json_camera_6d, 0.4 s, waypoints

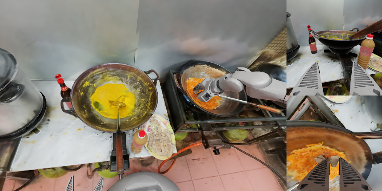R 342 -26 883, -10 10 99, -71 -71 0, 30. L -222 334 549, -2 -57 82, 99 10 10, 105. Camera 885, 14 -56 -81
{"right": {"position": [0.342, -0.026, 0.883], "rotation": [-0.701, 0.698, -0.143, -0.706, -0.708, 0.002], "gripper": 0.030}, "left": {"position": [-0.222, 0.334, 0.549], "rotation": [0.138, -0.813, -0.565, 0.990, 0.101, 0.098], "gripper": 0.105}}

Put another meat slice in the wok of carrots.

{"right": {"position": [0.342, -0.011, 0.921], "rotation": [-0.706, 0.692, -0.150, -0.701, -0.714, 0.010], "gripper": 0.039}, "left": {"position": [-0.222, 0.334, 0.549], "rotation": [0.138, -0.813, -0.566, 0.990, 0.100, 0.098], "gripper": 0.105}}
